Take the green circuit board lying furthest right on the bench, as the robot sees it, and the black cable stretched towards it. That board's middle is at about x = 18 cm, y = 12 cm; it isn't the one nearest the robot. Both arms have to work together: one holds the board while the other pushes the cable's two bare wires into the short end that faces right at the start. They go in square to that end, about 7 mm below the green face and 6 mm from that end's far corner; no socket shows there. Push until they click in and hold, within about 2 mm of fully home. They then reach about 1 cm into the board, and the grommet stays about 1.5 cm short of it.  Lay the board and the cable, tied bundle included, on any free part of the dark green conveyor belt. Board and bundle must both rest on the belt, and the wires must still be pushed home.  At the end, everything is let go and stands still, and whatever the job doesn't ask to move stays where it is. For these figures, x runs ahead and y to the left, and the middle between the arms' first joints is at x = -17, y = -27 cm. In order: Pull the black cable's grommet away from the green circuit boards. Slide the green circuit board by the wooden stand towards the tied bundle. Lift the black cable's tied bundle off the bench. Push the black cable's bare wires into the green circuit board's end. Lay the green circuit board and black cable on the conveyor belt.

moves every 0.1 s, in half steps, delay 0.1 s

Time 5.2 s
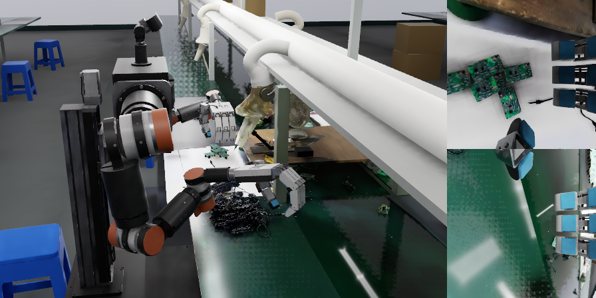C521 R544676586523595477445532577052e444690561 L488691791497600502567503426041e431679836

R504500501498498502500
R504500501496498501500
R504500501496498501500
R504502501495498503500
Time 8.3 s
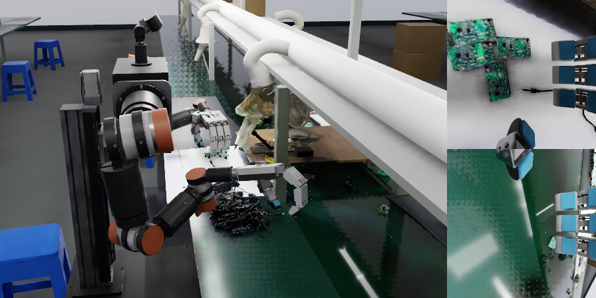C521 R545677586522594473442534574052e443690563 L480700781496600501577504436041e414687826

L493506491500496500500
L493506493
L495506495500496500500
L497504495
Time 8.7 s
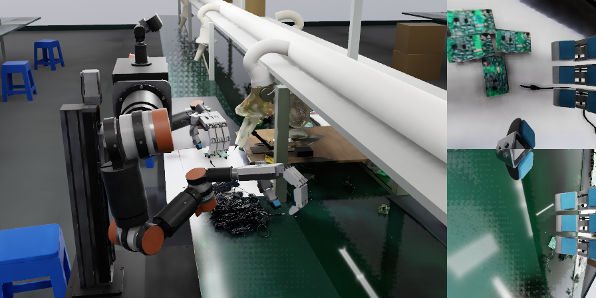C521 R545677586522594473442534574052e443690563 L479701779496600501579504438041e411688824

L497504494
L497504495
L496502497e498506484
L498502498500498500500e498506482
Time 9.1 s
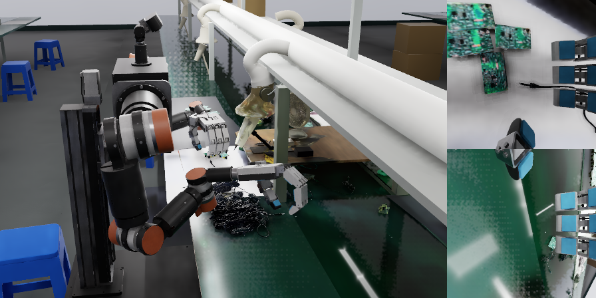C521 R545677586522594473442534574052e443690563 L478702778496600501579504439041e410689822

L501502496
L498504498500498500500
L496502497
L496502497
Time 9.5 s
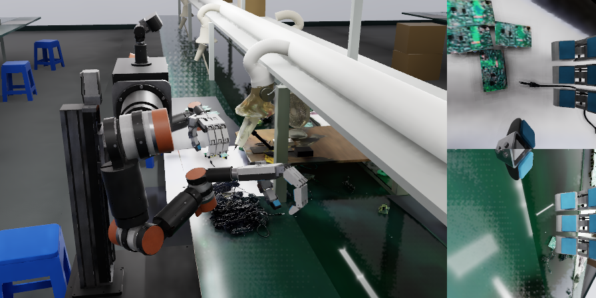C521 R545677586522594473442534574052e443690563 L478702777496600501580504440041e409690820

L498504498500498500500
L498504498
L499502496
L499502496500498500500e498506482
